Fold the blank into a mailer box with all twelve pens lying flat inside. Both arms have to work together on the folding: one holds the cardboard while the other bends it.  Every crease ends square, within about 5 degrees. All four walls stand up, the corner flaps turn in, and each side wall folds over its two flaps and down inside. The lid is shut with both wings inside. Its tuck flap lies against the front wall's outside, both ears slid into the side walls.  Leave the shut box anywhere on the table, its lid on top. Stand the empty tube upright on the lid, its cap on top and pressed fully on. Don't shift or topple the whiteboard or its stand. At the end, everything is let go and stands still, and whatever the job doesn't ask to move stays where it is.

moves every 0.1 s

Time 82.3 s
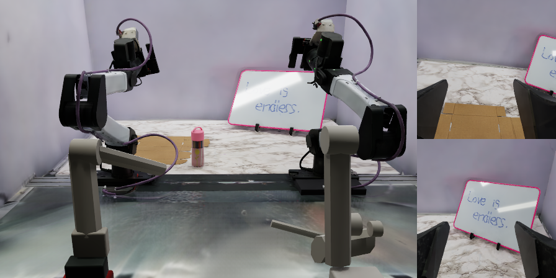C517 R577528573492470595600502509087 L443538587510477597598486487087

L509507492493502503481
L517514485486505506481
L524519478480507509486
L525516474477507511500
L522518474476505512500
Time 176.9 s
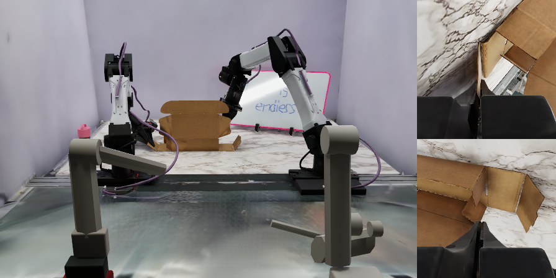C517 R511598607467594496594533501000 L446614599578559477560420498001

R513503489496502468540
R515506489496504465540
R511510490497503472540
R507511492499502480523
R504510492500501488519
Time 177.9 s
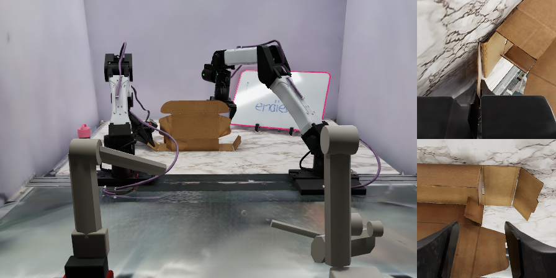C517 R506597607490600500599510502060 L446614599577559477560420498001

R495510499502500496500
R498510498501500496500
R500510499501500495500
R500510499501501496500
R501510500501501496500
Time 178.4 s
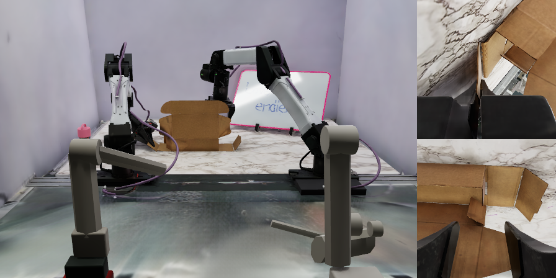C517 R506597607490600500599510503060 L446614599577559477560420498001

R500510500501501496500
R500510499500501496500
R501510499500500497500
R501507500
R502502501
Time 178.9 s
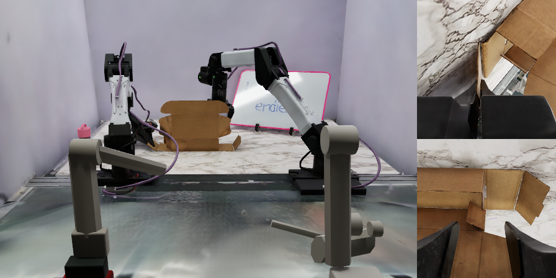C517 R505600606493600501600507503060 L446614599578559477560420498001

R502501500
R502500499
R502500499
hold
hold
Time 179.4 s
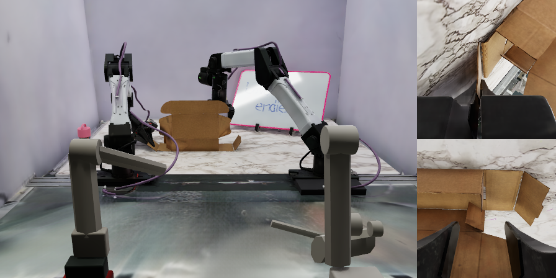C517 R505600606494600501600506503060 L446614599577559477560420498001

hold
R501498500
R501498500
R500498500
R500498500
R500497501
R500497501
R499504497497500500518
R498511493494499499518
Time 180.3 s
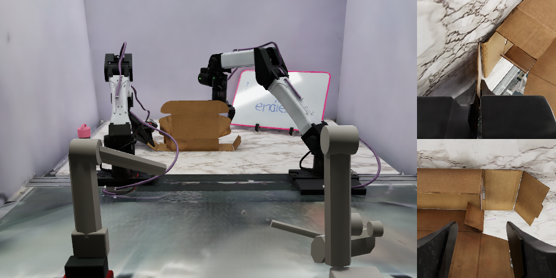C517 R505601606494600500600506503070 L446614599577559477560420498001

R495522498495500498514
R493534503496500498500
R488539503499502500500
R484537502502503504500
R492525488500501502500
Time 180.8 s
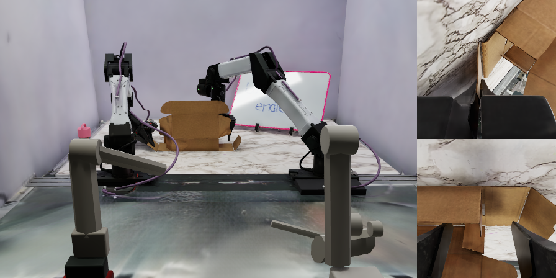C517 R505613606497600496600503501077 L446614599577559477560420498001

R500513474497499499500
R498495477
R494485487501498502489
R492487493501499502489
R494491497501500501491
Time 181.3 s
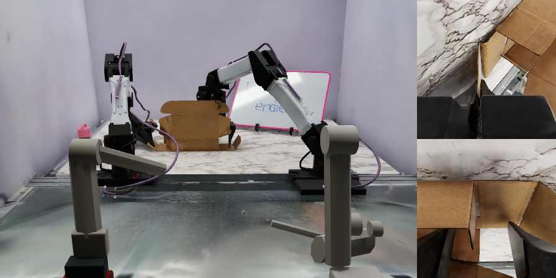C517 R506616600499600494600501503068 L446614599577559476560420498001

R495492497
R495492497
R495492498
R496492500501499501485
R497492503501499502485
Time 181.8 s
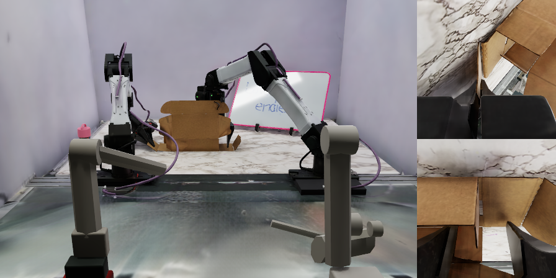C517 R505616599499600494600501503059 L446614599577559476560420498001

R499493506500499501473
R502494506499499500483
R503496507499499500471
R505502507498499499482
R505506507497500499476
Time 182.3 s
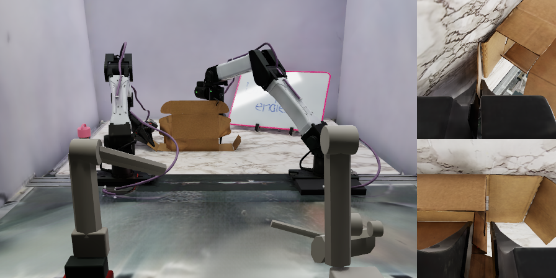C517 R503612601497600496600503503020 L446614599577559476560420498001

R503508509498500499488
R503512506498500499483
R506517503496500497491
R508519501495500497500
R508519501495499497500
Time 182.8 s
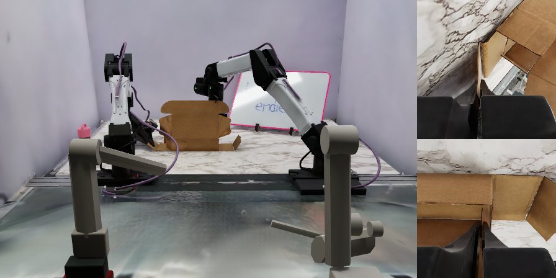C517 R502609603495600499600505503002 L446614599577559476560420498001

R508519501496499497500
R508519501496499497500
R508518500496500497523
R508518500496499496523
R506515498497499497520
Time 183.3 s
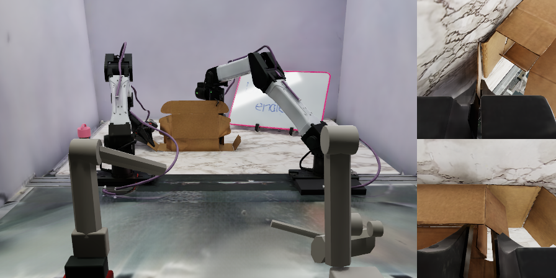C517 R504615603498600494600503503023 L446614599577559476560420498001

R502503498
R499489501
R498487501503500502500
R497486502503500502500
R504476497500500499508
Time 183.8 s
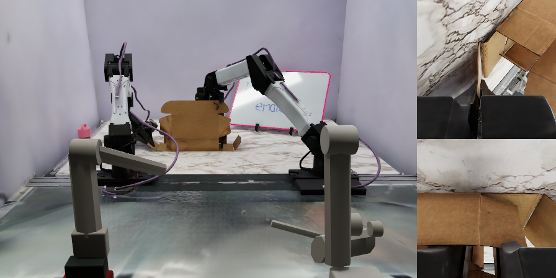C517 R505617602499600493600501504025 L446614599577559476560420498001

R509467492496499497508
R503461502501500500507
R494457516507500505500
R490459520512500511500
R489459519516499515500
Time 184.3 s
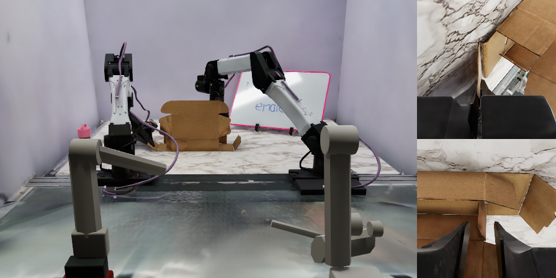C517 R504605604495600497600505505032 L446614599577559476560420498001

R507465511507498513500
R520472505498497510500
R518486506495497507500
R521499507497498510500
R517500508502497516500
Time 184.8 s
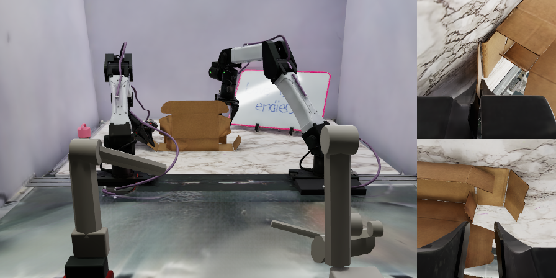C517 R513597607486599498599514505032 L446614599577559476560420498001

R516498505504497521500
R510491511508497526500
R508491515509498528500
R508497513507497527500
R509501510506497526500
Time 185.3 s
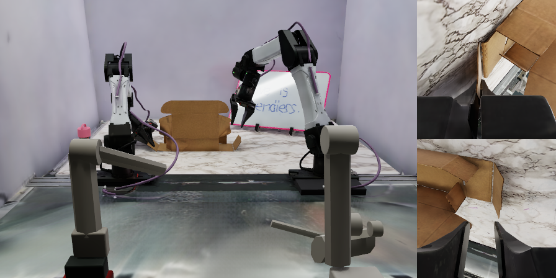C517 R525595605464593501593536505032 L446614599577559476560420498001

R509502509505496525500
R505507508505498522500
R500511510505499519500
R487519514506501514500
R480522518506503510500
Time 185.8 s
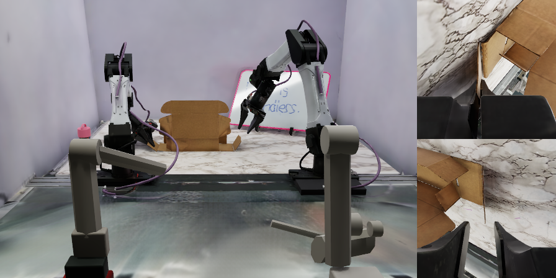C517 R531600606449586503586551504032 L446614599577559476560420498001

R476522521506504508500
R478519520504505506500
R481523509500502504500
R484525500496500502500
R487525494495498500500
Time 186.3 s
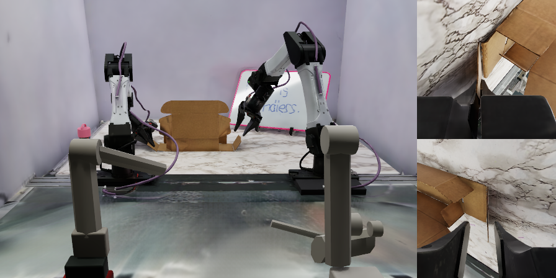C517 R528603610446584510584554504032 L446614599577559476560420498001

R489524493495498500500
R490522493495498500500
R491522492495498500500
R491522493495498499500
R491523492495498499500
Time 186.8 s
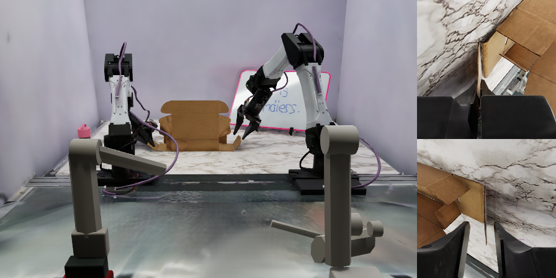C517 R527606608447585506585553503032 L446614599577559476560420498001

R491521493495498500500
R493519495496498500500
R493517497497499500500
R493515497497499500500
R493515497497499500500
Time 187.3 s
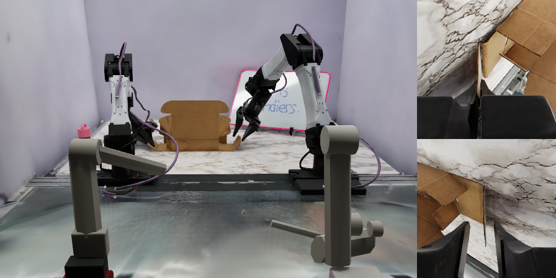C517 R526608607447585505585553503032 L446614599577559476560420498001

R493515497497499500500
R494513497
R495508499
R497501501
R498498502
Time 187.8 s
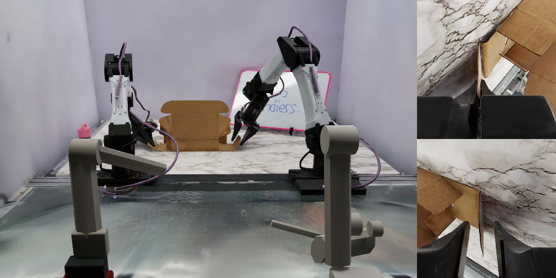C517 R525612607448585502585552503032 L446614599577559476560420498001

R499498501
hold
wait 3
R506489499500500498500
R512479499500500495500
R511466503500500490500
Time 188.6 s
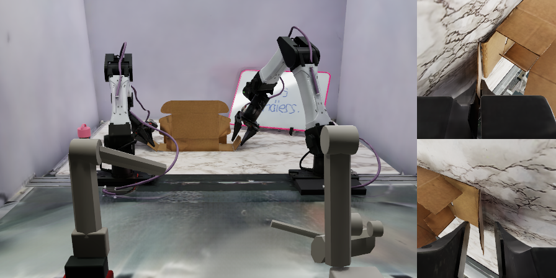C517 R525612605449586500586551501032 L446614599577559476560420498001

R508453509502500486500
R494452521505500483468
R483461521504500481468
R488481509500500484478
R491503505497502480500
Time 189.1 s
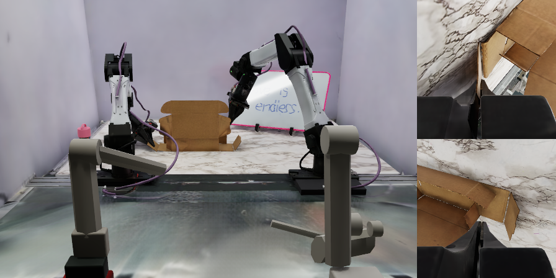C517 R517596614458591506591541507000 L446614599577559476560420498001

R497515504496504476500
R494518513499505475500
R489519515502503476500
R498525507501503480500
R507529504501503483500
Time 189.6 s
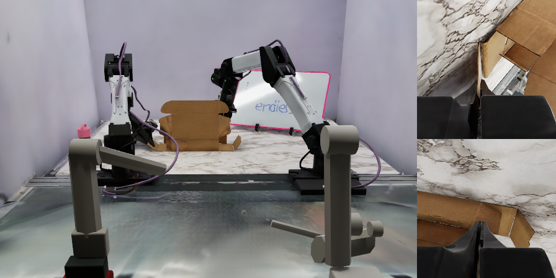C517 R508605618477597505597522506000 L446614599577559476560420498001

R513522494500503487500
R513512488499503490500
R507506481498501493500
R499499480498500495500
R491491485500500497500
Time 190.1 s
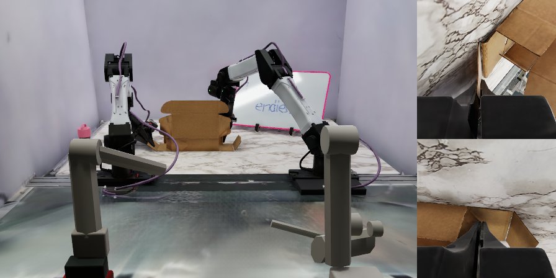C517 R510614612486599498599514503000 L446614599577559476560420498001

R486487490501500498500
R491486494
R497486499
R505478499500501496500
R509468496499501495500
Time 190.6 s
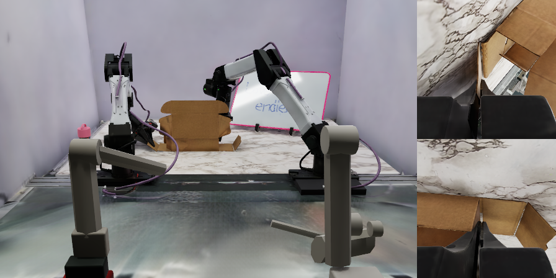C517 R506611609486599498599514504000 L446614599577559476560420498001

R503459492502501492540
R497458486503501490540
R498470485503501490536
R503482488502500491505
R512496493500501491500
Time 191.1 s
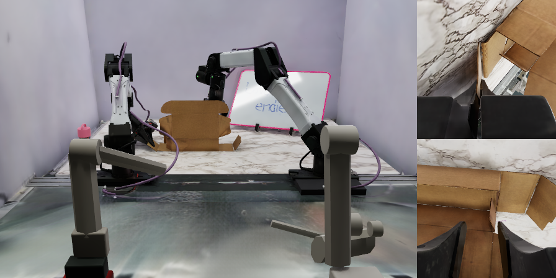C517 R501599606488599501599512505041 L446614599577559476560420498001

R517498499500502492500
R515498502501502493500
R515498503501502493500
R512498503501502495500
R508498502501501497500
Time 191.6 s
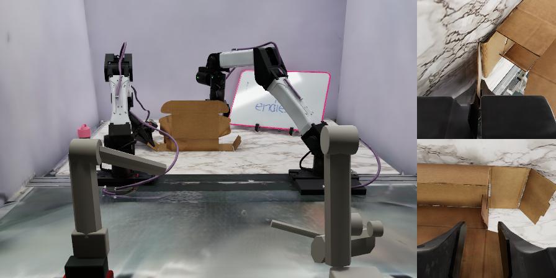C517 R504600605494600501600506505041 L446614599577559476560420498001

R504498503
R502498503
R500498503
R499498502
R498498501
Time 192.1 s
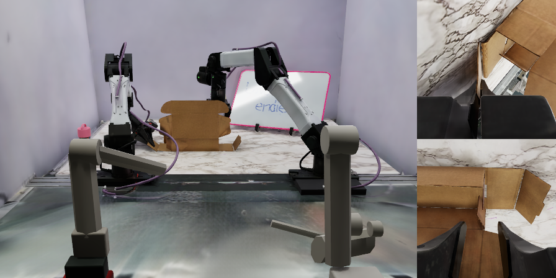C517 R505599606495600502600505504041 L446614599577559476560420498001

R498499500
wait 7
R499508496496501499500
R499517492492503497500
R494529498496502500500
R490541502500501502500
R495543498500500500493
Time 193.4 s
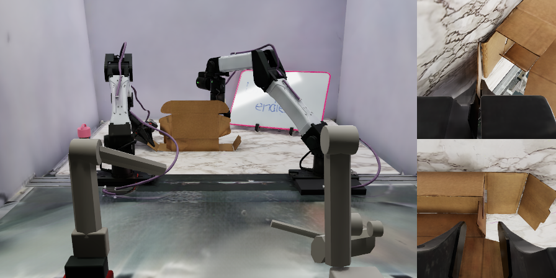C517 R505606605496600498600504502041 L446614599577559476560420498001

R498538496499500500493
R498522498500500501482
R500514497499500500486
R501509495499500500480
R502506494498500499489
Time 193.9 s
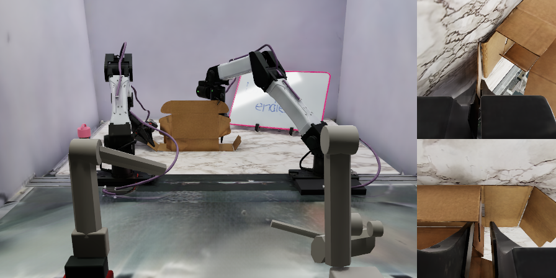C517 R505613604497600497600503502017 L446614599577559476560420498001

R502506494498500499487
R502504495498500499494
R502504495
R502504495
R501504495
R501505495
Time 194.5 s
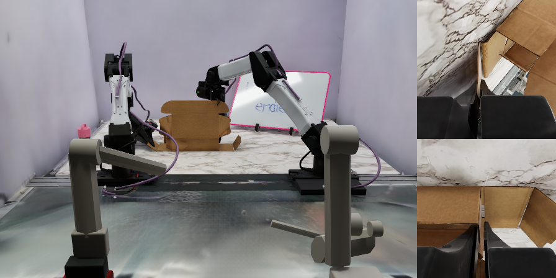C517 R505613605497600497600503502006 L446614599577559476560420498001

R501504496499500500519
R502504496499500499519
R501503496499500500515
hold
R499498500
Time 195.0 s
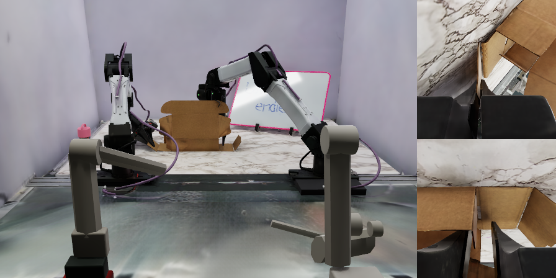C517 R506615603499600495600501502024 L446614599577559476560420498001

R498497501
R498496502
R503486497498500499508
R509477492496499496508
R506466499498499498507
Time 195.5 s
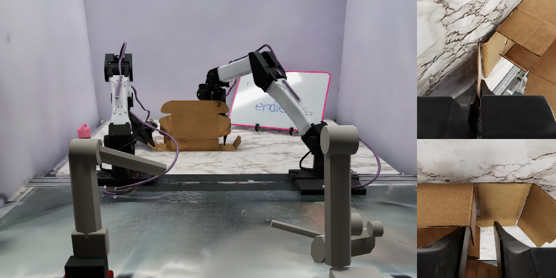C517 R506613602500600493600501502031 L446614599577559476560420498001

R501458508501499500500
R494458516507499507500
R490464519511498511500
R509476510504496512500
R525476508500494514500
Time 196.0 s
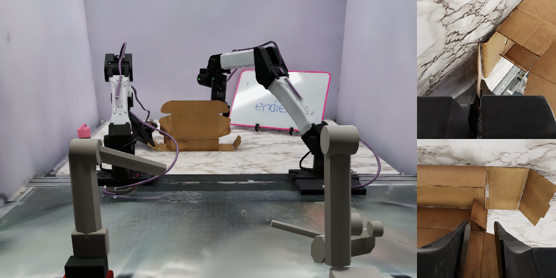C517 R505600604491600499600509503032 L446614599577559476560420498001

R531478514503495520500
R530482520507496524500
R524489517509496526500
R516492513509495527500
R514495511509494528500
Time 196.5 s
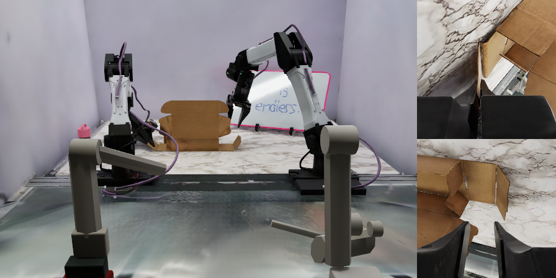C517 R521596606469595500595531501032 L446614599577559476560420498001

R514496509508494527500
R515498509508494527500
R515498510508495526500
R501509516509498519500
R489517521509501513500
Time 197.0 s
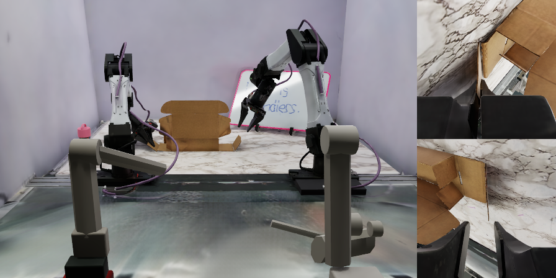C517 R531599606448585503585552501032 L446614599577559476560420498001

R480522525510503508500
R480519522508503505500
R483523511503501502500
R487524503499499500500
R492525497497498498500
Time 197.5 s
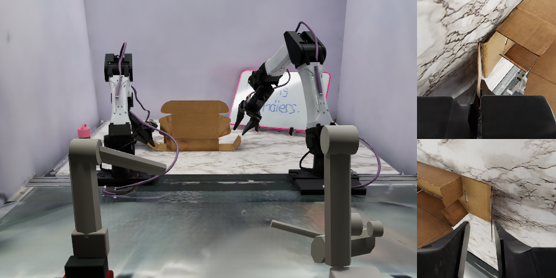C517 R527603610444582510583556502032 L446614599577559476560420498001

R494525495496497498500
R496523495497497498500
R496522495497497497500
R496521494497497497500
R496521495497497497500
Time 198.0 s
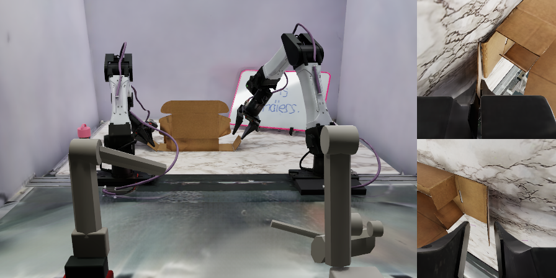C517 R526606608445583506584555501032 L446614599577559476560420498001

R497521494497497497500
R498519496498498497500
R499516497498498498500
R499514498
R498514499
R498514499
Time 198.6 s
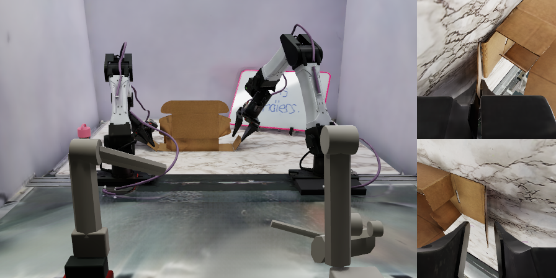C517 R526608607446584504584554501032 L446614599577559476560420498001

R498514499
R499512499
R499507500
R499501502
R499499502
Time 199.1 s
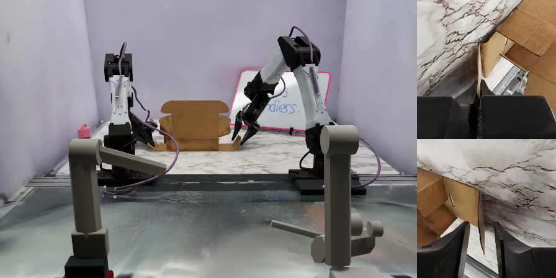C517 R525612607447585502585553500032 L446614599577559476560420498001

hold
hold
hold
hold
hold
R512492494498499493500
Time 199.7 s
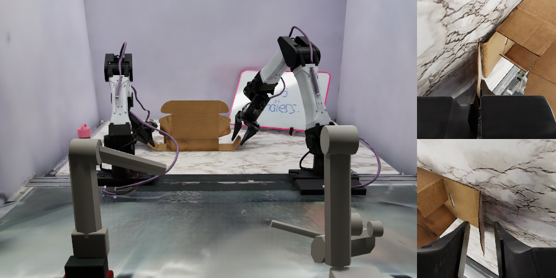C517 R525612607447585502585553502032 L446614599577559476560420498001

R524485487495498486500
R525484486495498486500
R518467489495501483500
R510454493495504482500
R494448499498504480530
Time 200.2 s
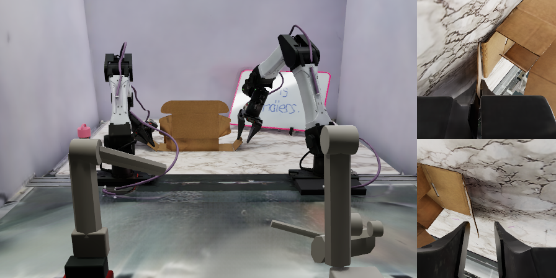C517 R529607604463593497593537501035 L446614599577559476560420498001

R480451500499504479530
R476469495497504476523
R478489490493505474500
R485504487491506472500
R489506488491506471500
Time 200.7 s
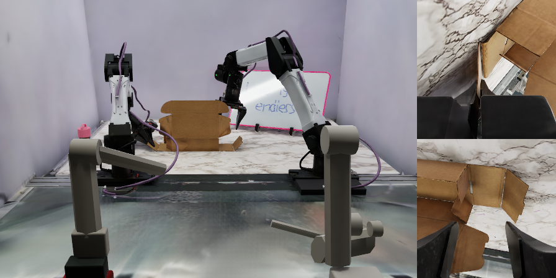C517 R513599606484599498599516504062 L446614599577559476560420498001

R487509492495505478500
R484513496498505485500
R491514494498505490500
R494518499499504495500
R493522505500503499500
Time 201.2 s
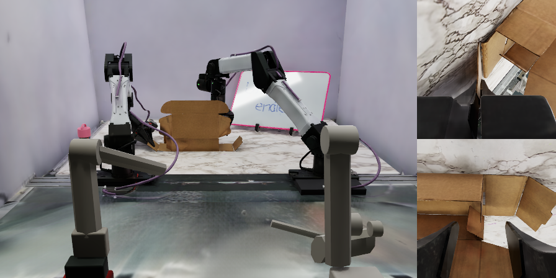C517 R505606606496600496600504504062 L446614599577559476560420498001

R492521502502504502500
R489523497503505503500
R496518487500504501500
R498501486500502501500
R499485490501502501500
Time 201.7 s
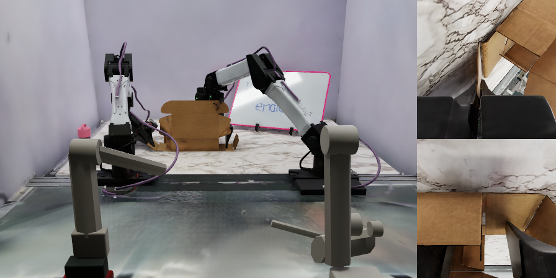C517 R504618602498600494600502504062 L446614599577559476560420498001

R502479491501502501500
R504481489500502500500
R504483491500502500485
R502482495501502501485
R501482498501503501488
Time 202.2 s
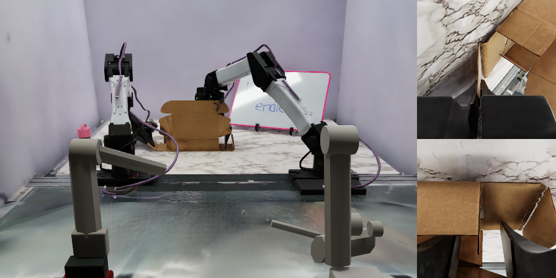C517 R505617600499600493600501505048 L446614599577559476560420498001

R501482499501503501500
R501482499501503501500
R501482499501503501500
R500483499501502501500
R500487500501502501485
R501493501500501501485
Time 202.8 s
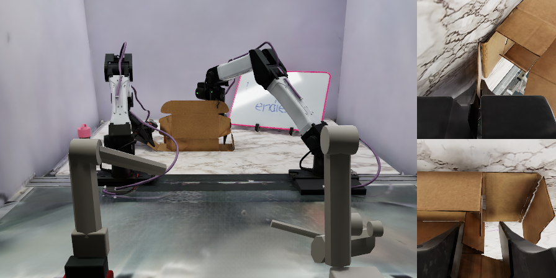C517 R505612600497600495600503503039 L446614599577559476560420498001

R503499499499500499477
R505501498498500498487
R503502501498500499480
R500502504500500500488
R499502506500500500489
